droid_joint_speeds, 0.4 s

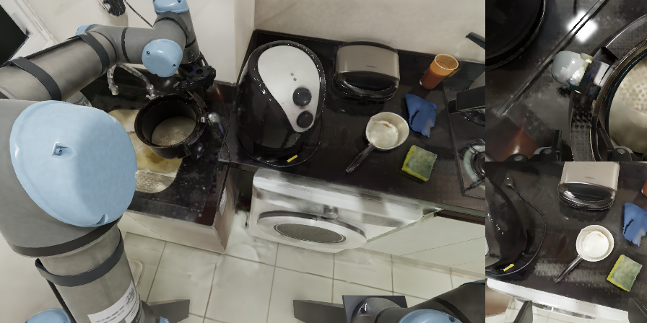R joints -72 -53 -113 -77 82 15, 372 -403 426, 47 1 -88, 2 -100 0, 88. L joints -95 -121 -83 -67 86 -217, 660 139 119, -1 -6 -100, -53 85 -5, 38. Camera 89 -4 773, 45 0 -89, 0 -100 0

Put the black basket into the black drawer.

[0.00, 0.00, 0.00, 0.00, 0.00, 0.00, 0.00, 0.00, -0.03, -0.05, 0.09, 0.00, -0.01, 0.56]
